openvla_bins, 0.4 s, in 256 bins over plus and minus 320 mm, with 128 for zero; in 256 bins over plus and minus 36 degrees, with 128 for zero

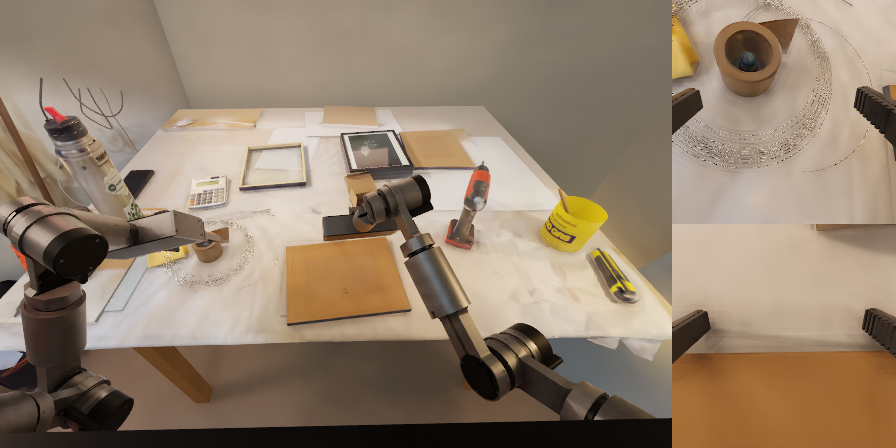R 42 31 775, -6 19 98, 99 -9 8, 92. L -305 43 629, 14 16 98, 97 -23 -10, 91. Base. Head 0 45. Camera 573, -1 -72 -69

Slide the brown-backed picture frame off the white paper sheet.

130 133 121 130 132 132 255 131 131 124 124 144 122 254 128 128 128 128 128
